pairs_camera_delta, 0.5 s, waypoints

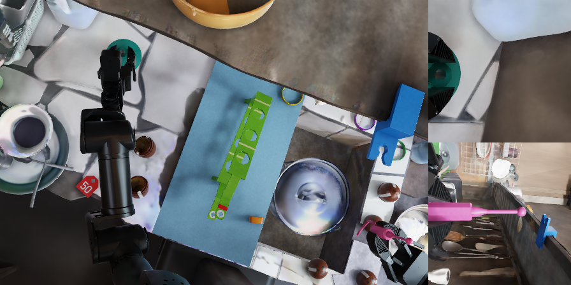R 346 187 829, -67 -68 -30, 68 -72 12, 22. L -271 -269 1164, -2 -77 64, 99 6 11, 33. Camera 1380, 12 -13 -98

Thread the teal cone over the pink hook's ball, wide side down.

R: position x=+0 y=+0 z=+0 grip=-22 | L: position x=+2 y=-3 z=-20 rotation rx=+0.0 ry=-0.4 rz=+0.0 grip=-33
